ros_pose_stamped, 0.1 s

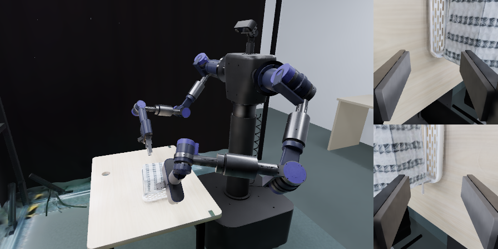R 550 2 181, 0 70 -71, 1 -71 -70, 40. L 546 347 172, -1 -71 -71, 1 -71 71, 40. Camera 746 1147 763, -32 -88 -34, -94 34 0
right_pose: {position: {x: 0.5504, y: 0.0018, z: 0.1807}, orientation: {x: -0.925, y: -0.006, z: -0.002, w: 0.381}}
right_gripper: {position: 0.0397}
left_pose: {position: {x: 0.5465, y: 0.3472, z: 0.1720}, orientation: {x: 0.924, y: 0.001, z: -0.005, w: 0.382}}
left_gripper: {position: 0.0399}

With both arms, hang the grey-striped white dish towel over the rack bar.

right_pose: {position: {x: 0.5515, y: -0.0093, z: 0.1905}, orientation: {x: -0.924, y: -0.006, z: -0.001, w: 0.382}}
right_gripper: {position: 0.0402}
left_pose: {position: {x: 0.5461, y: 0.3596, z: 0.1830}, orientation: {x: 0.925, y: 0.000, z: -0.004, w: 0.380}}
